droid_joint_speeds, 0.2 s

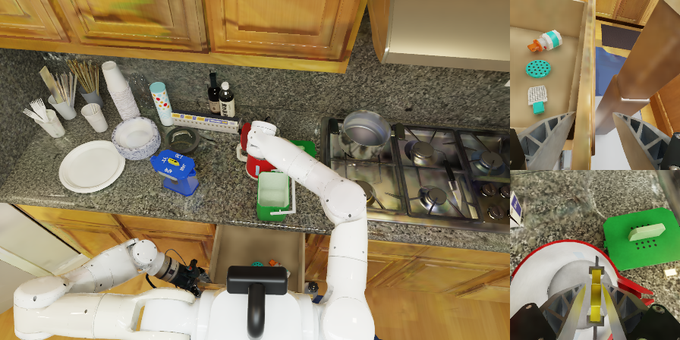R joints 12 -81 -11 -60 161 22 -74, 643 -40 118, 49 -13 -86, -24 -97 0, 18. L joints 91 6 -45 -118 -38 -9 -48, 156 167 -76, -17 -72 -67, -98 7 17, 40. Camera -104 6 1113, 55 1 -83, 3 -100 1

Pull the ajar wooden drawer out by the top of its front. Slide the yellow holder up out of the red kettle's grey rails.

[0.00, 0.00, 0.00, 0.00, 0.00, 0.00, 0.00, 0.82, 0.00, 0.00, 0.00, 0.01, 0.00, 0.00, 0.00, 0.49]
